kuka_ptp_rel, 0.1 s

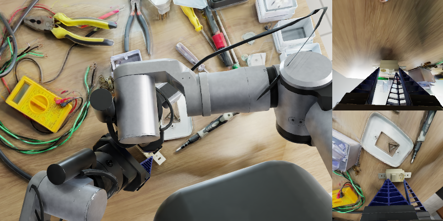R joints -66 -17 68 -84 -58 84 51, 297 39 46, 0 0 -100, -90 -44 0, 0. L joints 0 22 -24 -120 33 73 -56, 270 46 34, 22 -45 -87, 90 43 0, 56. Camera 143 29 1119, 17 -6 -98, -32 -95 0

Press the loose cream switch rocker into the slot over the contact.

R: PTP_REL {A1 -0.43, A2 -0.36, A3 -0.45, A4 -0.99, A5 -0.44, A6 0.83, A7 0.49}
L: GRIP(15.5)
